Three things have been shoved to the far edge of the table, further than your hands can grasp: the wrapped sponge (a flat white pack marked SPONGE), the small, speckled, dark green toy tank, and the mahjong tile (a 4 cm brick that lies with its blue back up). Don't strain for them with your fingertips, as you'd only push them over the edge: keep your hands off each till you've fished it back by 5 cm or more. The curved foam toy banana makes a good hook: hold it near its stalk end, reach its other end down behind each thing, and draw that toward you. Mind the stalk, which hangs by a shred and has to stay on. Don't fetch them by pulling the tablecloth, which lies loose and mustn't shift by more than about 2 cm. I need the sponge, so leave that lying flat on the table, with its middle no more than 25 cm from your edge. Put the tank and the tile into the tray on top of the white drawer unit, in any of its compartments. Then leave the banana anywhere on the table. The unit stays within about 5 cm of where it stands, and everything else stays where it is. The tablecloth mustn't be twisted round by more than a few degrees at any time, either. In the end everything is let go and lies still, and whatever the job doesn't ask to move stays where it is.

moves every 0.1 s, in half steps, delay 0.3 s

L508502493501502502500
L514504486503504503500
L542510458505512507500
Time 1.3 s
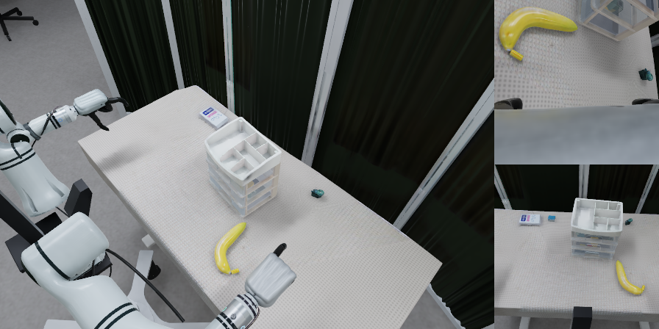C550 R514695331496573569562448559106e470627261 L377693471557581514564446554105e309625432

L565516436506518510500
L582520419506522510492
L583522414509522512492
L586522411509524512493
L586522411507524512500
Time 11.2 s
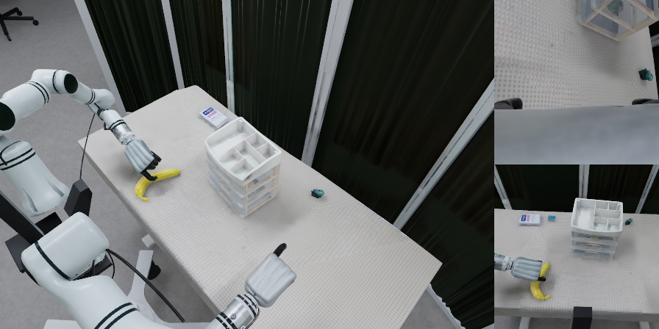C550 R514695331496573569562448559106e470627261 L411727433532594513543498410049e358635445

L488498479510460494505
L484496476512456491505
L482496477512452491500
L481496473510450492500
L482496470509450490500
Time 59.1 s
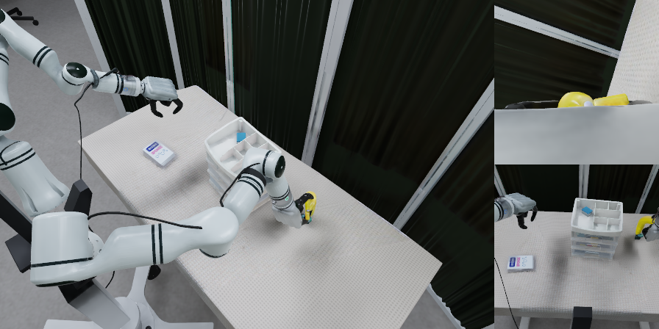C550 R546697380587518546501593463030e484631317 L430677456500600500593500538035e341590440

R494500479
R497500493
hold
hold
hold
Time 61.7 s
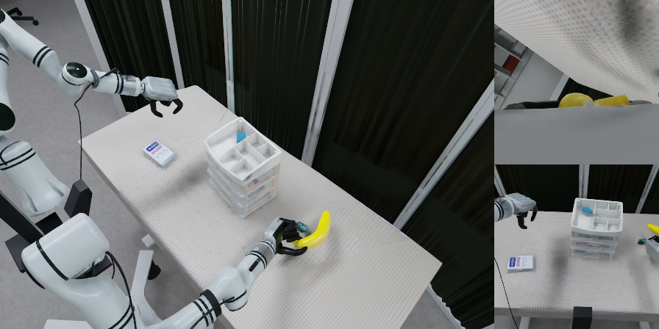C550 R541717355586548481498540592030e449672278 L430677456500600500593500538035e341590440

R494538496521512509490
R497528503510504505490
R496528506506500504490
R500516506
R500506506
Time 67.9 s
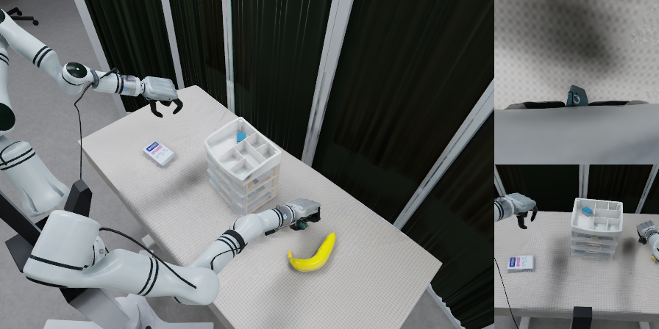C550 R543728381500600501562500579019e469663305 L430677456500600500593500538036e341590440

R459390511509488501490
R459388516510488503490
R458388519510486503490
R453388527511486502490
R445390534511484502490e524416489
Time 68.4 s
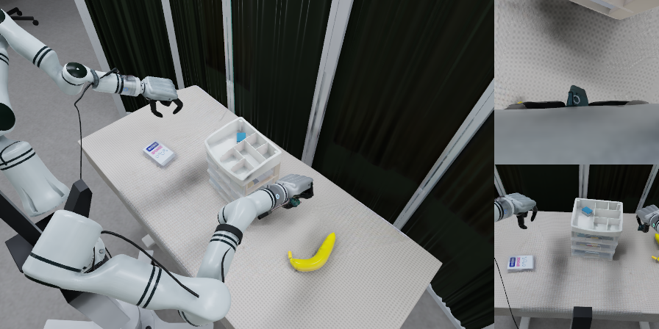C550 R533701385498600509553494585019e478650293 L430677456500600500593500538036e341590440

R434402545511482502490e522420502
R428414552509482501490
R416438565508480503490
R410452573508480503490
R403476581508480505490
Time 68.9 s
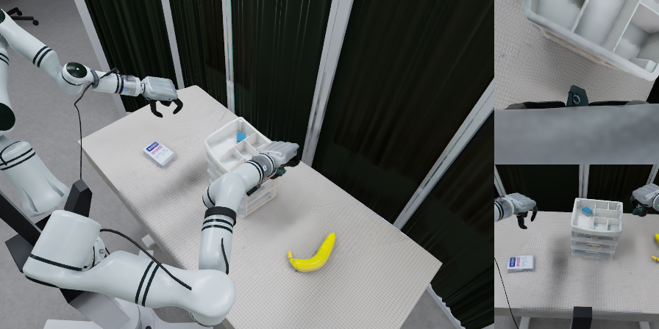C550 R518674394494598518541486590019e484632290 L430677456500600500593500538036e341590440

R401492583508482505490
R403512583506482504490e498510574
R402520585503482503490e495510577
R417528573503482501490
R424530564504484505490
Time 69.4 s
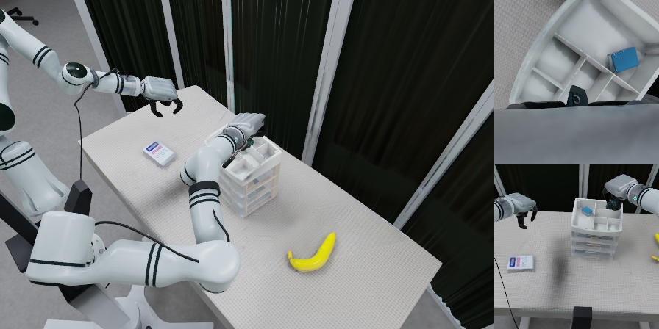C550 R495666414486596524526480595019e485632303 L430677456500600500593500538036e341590440

R459536537501492504490
R479536517
R497540503
R500540500
R500538500
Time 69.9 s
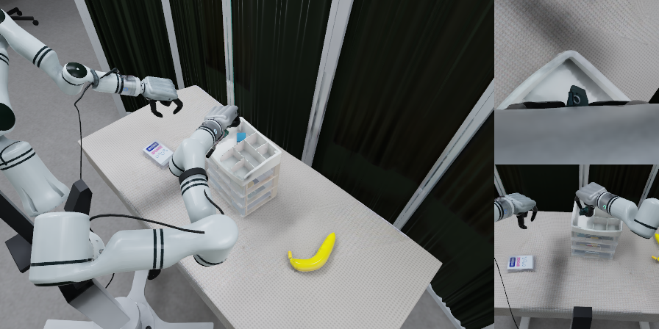C550 R478674429480595524515479597019e482638317 L430677456500600500593500538036e341590440

R498538501
R500526500e497508499
R500516500e500500500
R502508499
R499506498
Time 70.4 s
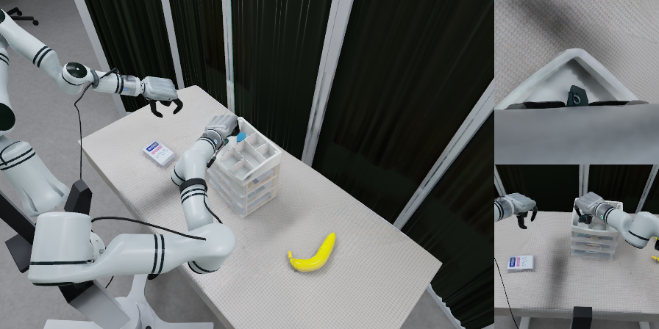C550 R477683429480595524515479596019e480645316 L430677456500600500593500538036e341590440

R499506498
R499504498
R499504498
R497506499
R497504499
R499504498
R499504498
R499504498
R499504498
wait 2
R499504498500500500526
R499504498500500500526
R499504498498500501515
R501506497498502501505
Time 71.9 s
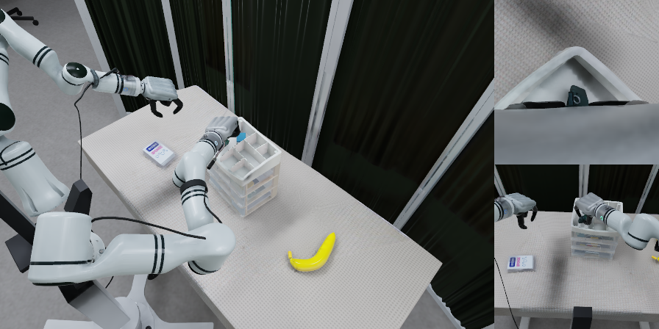C550 R478684429481595525515478596019e480645316 L430677456500600500593500538036e341590440

R501506497
R501506497
R500506496
R501500497
R501492497
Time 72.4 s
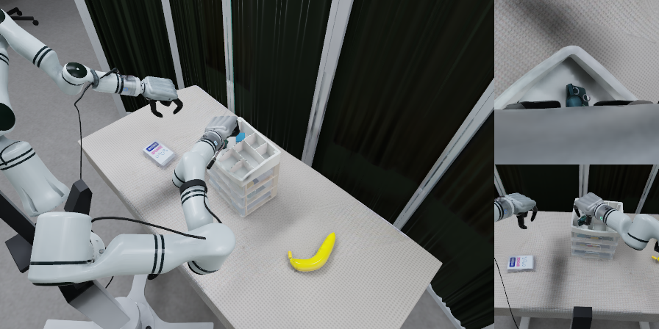C550 R477684430481595525515477596033e480645316 L430677456500600500593500538036e341590440

R501468497
R500446500
R504432499
R508434493
R529452465497504497500e518436474
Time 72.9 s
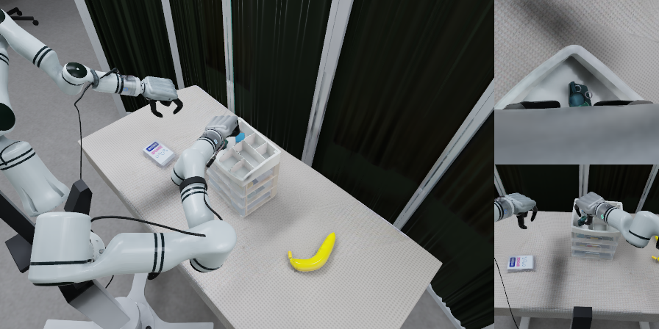C550 R477681429480595524516479597034e481641316 L430677456500600500593500538036e341590440

R545468440493508494500e518436452
R563486418490510491500
R567494407491512493500
R569498407491512493500
R567498407491510493500
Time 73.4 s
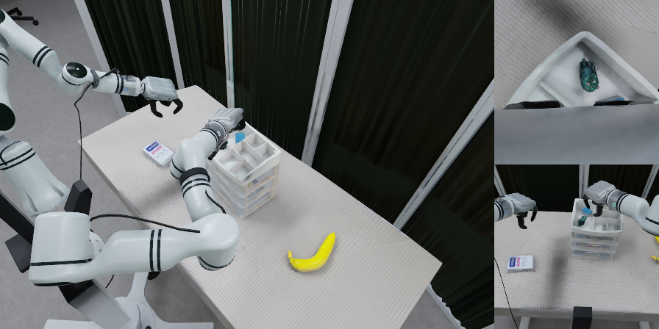C550 R484670420483596521518482597034e485627309 L430677456500600500593500538036e341590440

R565500408491510493500
R565502408491510493500e483446427
R563506409491510493500e477448434
R564510406490510491500
R563512409490510491500
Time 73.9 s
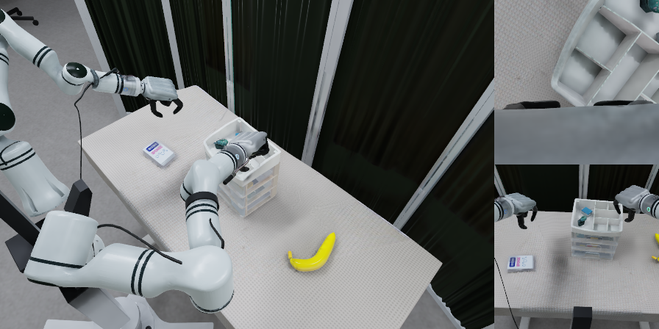C550 R501671395490599513527490596034e484617289 L430677456500600500593500538036e341590440

R563512409490510491500
R562512412491510493500
R561514414491510493500e474468465
R542508443493506494500e482474481
R524500467493502494500
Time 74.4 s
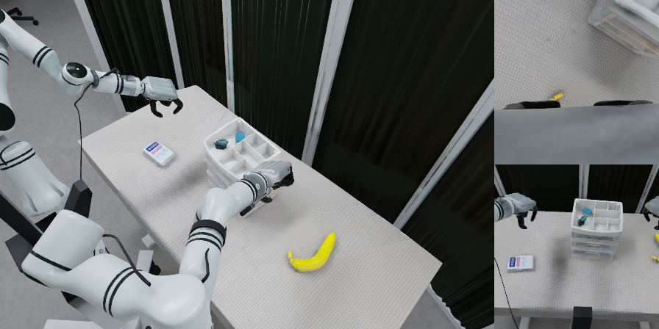C550 R517675371497600504536498593034e478609275 L430677456500600500593500538036e341590440

R507494491
R504496499
R501496504
R501496504
R501496504
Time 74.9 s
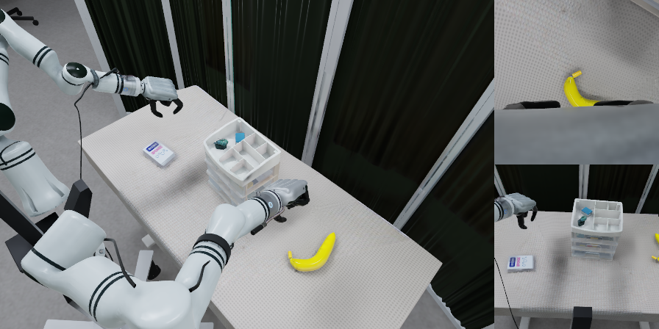C550 R525677359499600499541501591034e475604270 L430677456500600500593500538036e341590440

R501494504
R501496504
R501496502
hold
hold
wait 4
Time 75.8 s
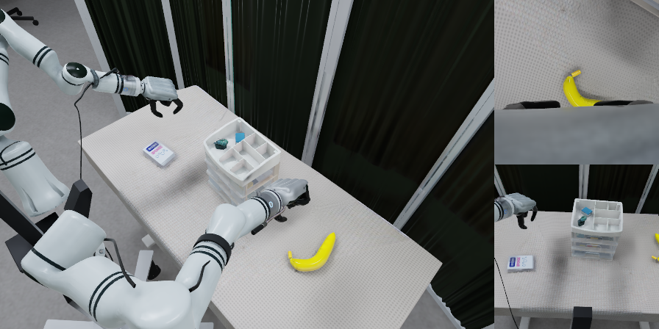C550 R525677359500600499541501591034e475604270 L430677456500600500593500538036e341590440

hold
hold
hold
hold
hold
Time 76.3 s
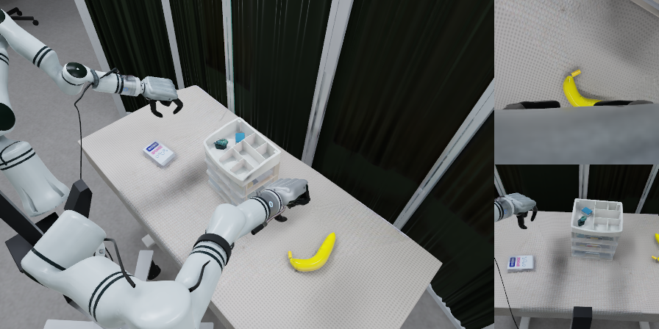C550 R525677360500600499541501591034e475604270 L430677456500600500593500538036e341590440

hold
hold
hold
hold
hold
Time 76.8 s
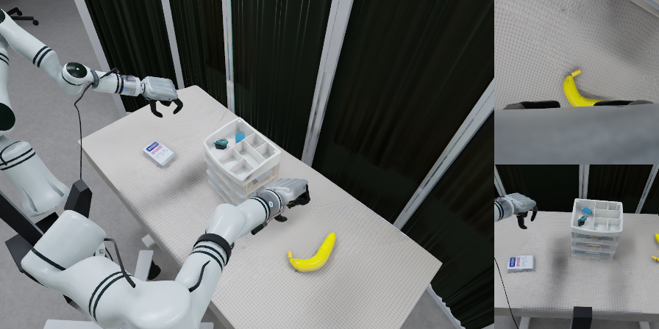C550 R525677360500600499541501591034e475604270 L430677456500600500593500538036e341590440

done
